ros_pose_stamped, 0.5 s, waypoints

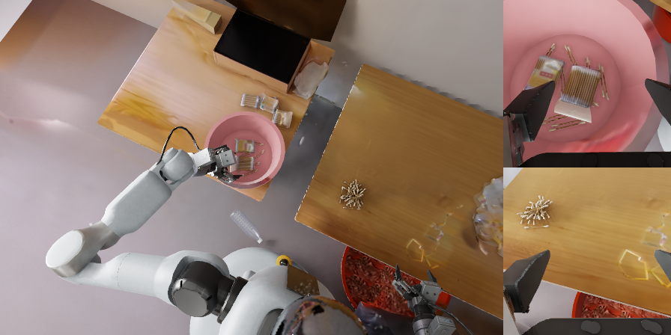R 291 -338 196, 77 21 -60, 27 -96 0, 98. L 365 325 145, 45 -44 -78, -74 -67 -4, 86. Camera 109 138 1314, 22 11 -97, 44 -90 -1
right_pose: {position: {x: 0.2914, y: -0.3384, z: 0.1963}, orientation: {x: -0.885, y: -0.120, z: -0.445, w: 0.059}}
right_gripper: {position: 0.0984}
left_pose: {position: {x: 0.3646, y: 0.3250, z: 0.1452}, orientation: {x: 0.859, y: -0.389, z: 0.311, w: 0.115}}
left_gripper: {position: 0.0864}

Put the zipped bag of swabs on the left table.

left_pose: {position: {x: 0.3905, y: 0.3257, z: 0.1285}, orientation: {x: 0.832, y: -0.479, z: 0.249, w: 0.128}}
left_gripper: {position: 0.0811}
